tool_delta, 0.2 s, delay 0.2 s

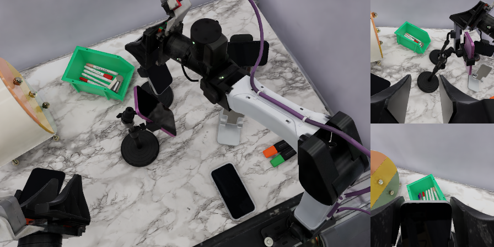R -99 585 422, -82 5 57, 56 26 79, 70. L -200 501 74, -10 13 99, 95 -28 13, 41. Camera 853, 1 94 34, 100 -1 0

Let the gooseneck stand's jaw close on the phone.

R504504499499502499460 L498501499499499501501
